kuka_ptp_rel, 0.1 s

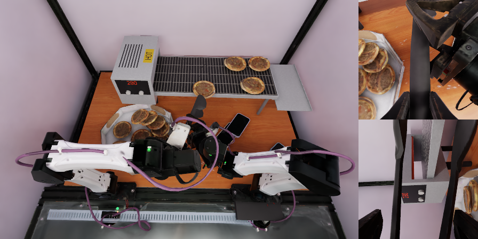R joints 69 77 23 51 42 94, 232 -19 215, 89 45 -4, -5 1 -100, 66. L joints -88 80 74 -64 -43 -59, 124 15 245, 70 -24 -68, -34 -94 -2, 18. Camera -147 1 851, 52 2 -85, 2 -100 -2

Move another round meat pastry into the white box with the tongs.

R: PTP_REL {A1 -1.46, A2 0.59, A3 -0.18, A4 1.07, A5 -1.40, A6 -0.17}
R: GRIP(60.7)
L: PTP_REL {A1 1.11, A2 0.19, A3 -0.73, A4 1.96, A5 0.32, A6 1.08}
L: GRIP(11.7)
